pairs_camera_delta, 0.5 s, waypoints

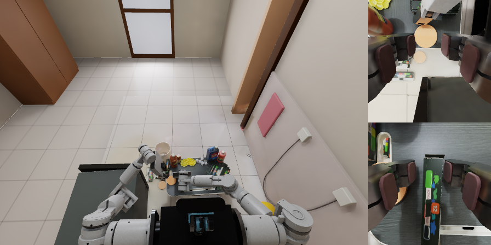R -34 522 1562, -6 37 93, 100 -1 7, 60. L -157 446 1396, 26 61 75, 6 76 -64, 57. Camera 1549, 2 -65 -76

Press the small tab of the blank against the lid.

R: position x=+10 y=-21 z=-36 rotation rx=-2.7 ry=+2.6 rz=+0.0 grip=+1 | L: position x=+1 y=+3 z=-1 rotation rx=-0.4 ry=+0.1 rz=+0.0 grip=-1
